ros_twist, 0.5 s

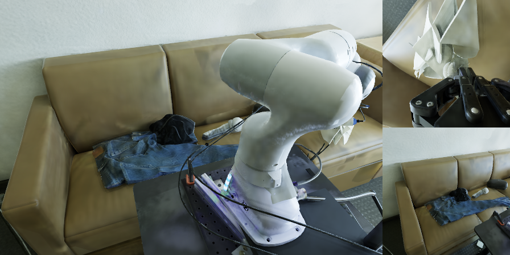R 380 -720 145, 24 -49 -84, 65 72 -24, 9. Camera -319 281 918, 72 -24 -65, -32 -95 0

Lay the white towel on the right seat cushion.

twist: {linear: {x: -0.001, y: 0.000, z: -0.002}, angular: {x: 0.02, y: 0.01, z: 0.00}}
gripper: {position: 0.049}
